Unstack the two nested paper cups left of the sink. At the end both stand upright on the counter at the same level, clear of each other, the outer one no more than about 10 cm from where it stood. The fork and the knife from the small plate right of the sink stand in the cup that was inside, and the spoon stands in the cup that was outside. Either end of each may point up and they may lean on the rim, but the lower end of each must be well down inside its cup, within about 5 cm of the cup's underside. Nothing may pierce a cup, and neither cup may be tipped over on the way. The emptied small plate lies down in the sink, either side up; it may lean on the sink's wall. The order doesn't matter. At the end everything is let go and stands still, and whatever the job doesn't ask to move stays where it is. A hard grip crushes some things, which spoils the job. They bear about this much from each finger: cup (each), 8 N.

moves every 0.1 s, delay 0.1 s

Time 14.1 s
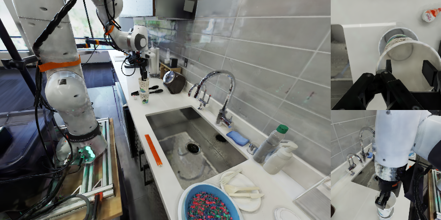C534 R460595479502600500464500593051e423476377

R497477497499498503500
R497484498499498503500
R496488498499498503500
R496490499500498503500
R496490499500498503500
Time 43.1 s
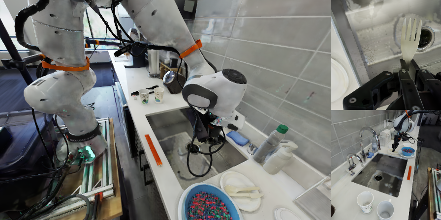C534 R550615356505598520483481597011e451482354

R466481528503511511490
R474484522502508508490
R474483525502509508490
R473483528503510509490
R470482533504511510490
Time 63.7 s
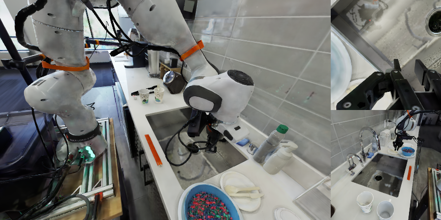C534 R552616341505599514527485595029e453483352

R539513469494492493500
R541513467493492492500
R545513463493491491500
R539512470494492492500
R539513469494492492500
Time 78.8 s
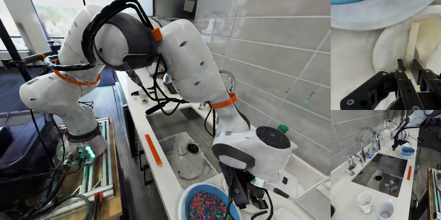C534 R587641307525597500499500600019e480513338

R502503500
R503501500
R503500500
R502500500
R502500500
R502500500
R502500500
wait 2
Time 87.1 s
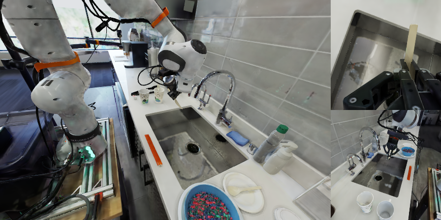C534 R512595421483586548576481562010e426473362

R479486539506509508490
R478486544506510508490
R482488535505508507490
R483489537504508506490
R484490539505509507490
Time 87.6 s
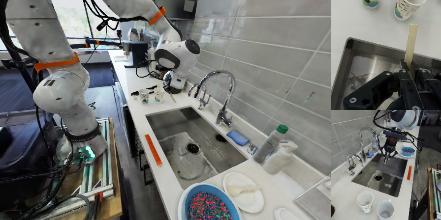C534 R506592434480582554582483555010e424473363

R482490545505510507490
R485492536504508506490
R486494537504508506490
R486496540505509507490
R486497546505510508490
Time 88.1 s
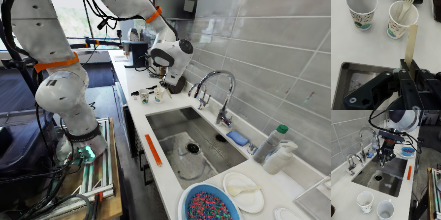C534 R501590448481577560587485547010e424473365

R488498538504508507490
R488499540504507507490
R489498544505508508490
R489497550506509509490
R493497542505507508490
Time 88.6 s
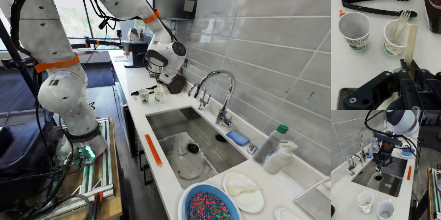C534 R495591461481573566591489539010e425474368

R493497544505508508490
R494496548506508508490
R493496549506508508490
R492496549506508508490
R493496546505508508490
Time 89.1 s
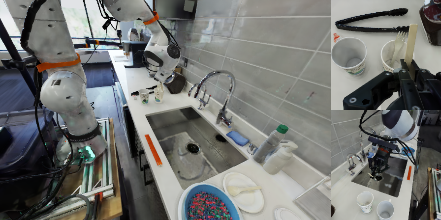C534 R491591475482568571595493531010e428475371

R495496542505507507490
R498495532504505506490
R499495529504505505490
R500494526504505505490
R499494525503504505490
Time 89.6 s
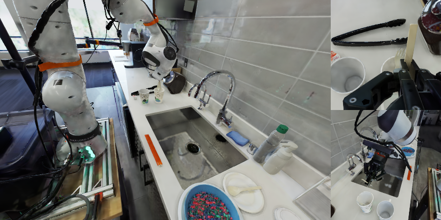C534 R489592483483565574597496526010e431476374

R498494524503504505490
R499494523503504505490
R499494522503504504490
R499494522503503504490
R499494522503503504490
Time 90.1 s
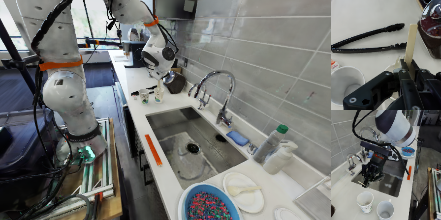C534 R487592487483564575597498524010e432477376

R500494519503503504490
R501494516503503504490
R501494514502502503490
R501494513502502503490
R501494512502502503490
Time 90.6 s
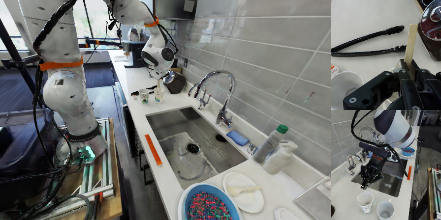C534 R487592489483564575597498523010e433477377

R501494512502502503490
R501495511502501503490
R500497508
R500498504
hold
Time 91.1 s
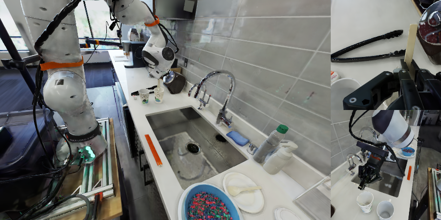C534 R487590492483562577598500521010e434478377

hold
hold
R499499499
R499499499
R499499499
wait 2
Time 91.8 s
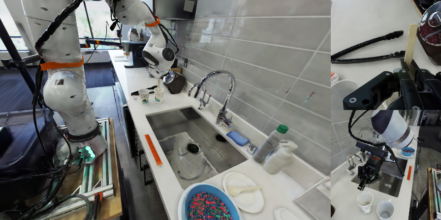C534 R487591493483562577598501521010e434478378

R500499498
R501499498
R501499498
R501499498
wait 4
R499509500
R499518502
R499533502
R499547502
R500544502
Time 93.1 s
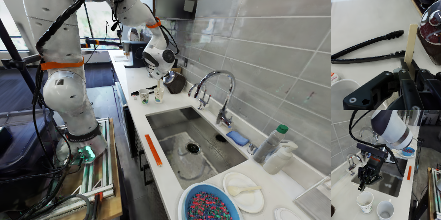C534 R487595492482560578598502522010e437479379

R502545502
R504541504
R505538505499501497490
R506529505499501497490
R505527505499501497490
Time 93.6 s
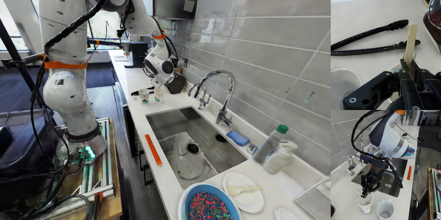C534 R486607492481560578598502522010e444483383

R505524505
R504523505
R504523504
R504521504498501498490
R504520504498501498490
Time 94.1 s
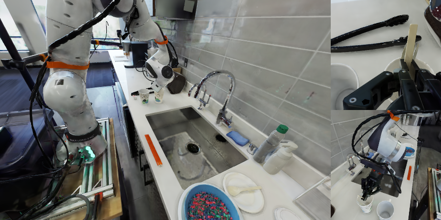C534 R486612492482560578598502522010e447486385

R504520503498500498490
R503520503498500498490
R503519503498500498490
R503516503498501498490
R503513503498501498490
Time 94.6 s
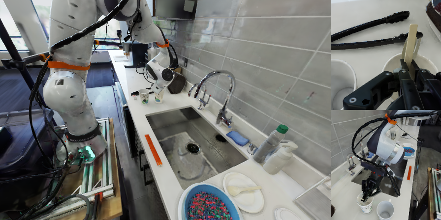C534 R486616492481560578598502522010e450488386

R503511502498501498490
R503510502497500497490
R503510502497500497490
R501509502
R500507502
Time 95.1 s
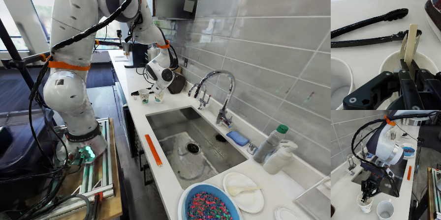C534 R487617493483561577598501521010e450488387

R500504501
hold
hold
R501498500
hold
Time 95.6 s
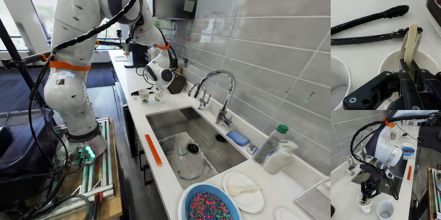C534 R487619493483562576598500522010e451489388

hold
hold
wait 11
R499499499500500500519
R499499499500500500519
R499499499500500500519
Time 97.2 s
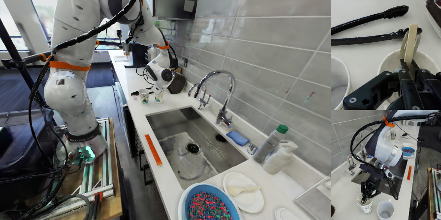C534 R487619493483562577598500522019e451489388

R499499499500500500510
hold
hold
hold
hold
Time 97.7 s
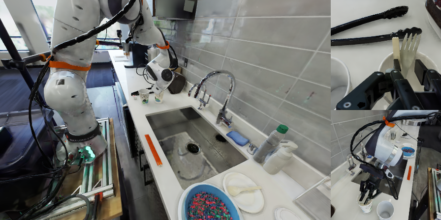C534 R487618493483562577598500521029e451489387

hold
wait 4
R501491495
R502483491
R504471481
R506460472
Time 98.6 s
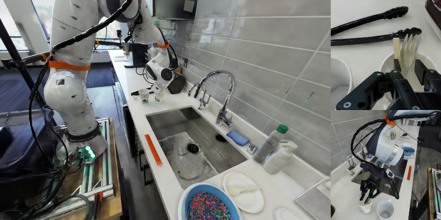C534 R488616492484562577598499521029e448487385

R508462461499497500500
R509467454498495498500
R509474449496493497500
R504485462497494499500
R504491462496493498500
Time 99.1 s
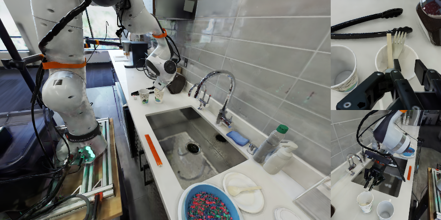C534 R493604478484564575597495524029e440480377

R505496460495492497500
R509498454494490496500
R508498463496492497500
R509497461496492497500
R509497459495491496500
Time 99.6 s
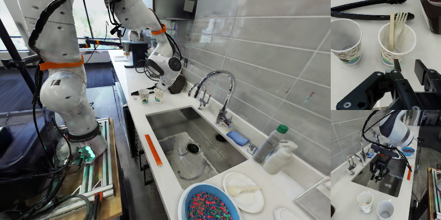C534 R496603465482569570594491532029e435477372

R510497454495489495500
R508497462496491496500
R509497460496490495500
R510498458495489494500
R512499453495488494500
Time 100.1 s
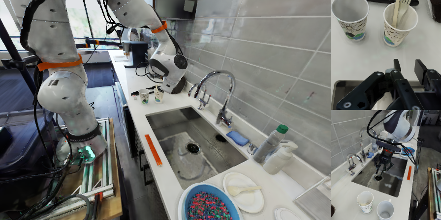C534 R500602451481574564590487542029e432476369

R509499462496491495500
R510500460496490495500
R511501458495489495500
R513501453494488494500
R511501461496490495500
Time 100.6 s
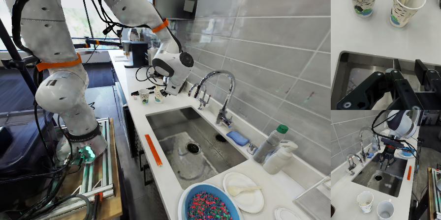C534 R505602437481579558584483551029e431475366

R511501460496490495500
R512502457495489495500
R514503452494488494500
R511502461495491495500
R513503460496490495500
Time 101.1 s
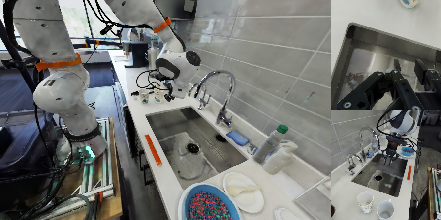C534 R510602422482584552578480560029e430474363

R513504458495489495500
R515505452494488494500
R513503461495490495500
R515503460495490495500
R517504458495489495500
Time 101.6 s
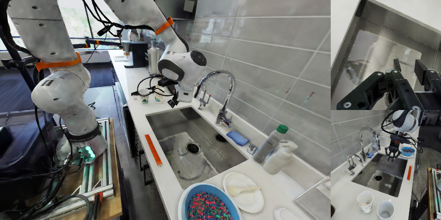C534 R515604409484588546570477568029e430474361

R520505453494488494500
R518504461495490495500
R520505461495490495500
R523507459494490495500
R526509454494489494500
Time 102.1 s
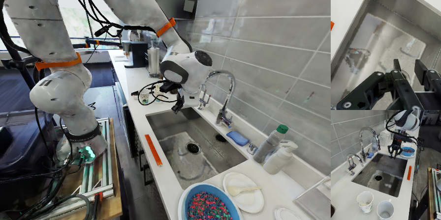C534 R519604396487591540561476575029e431474359

R524509462495490495500
R527512460494490495500
R530515458493489494500
R534516454492488493500
R530515462494490495500
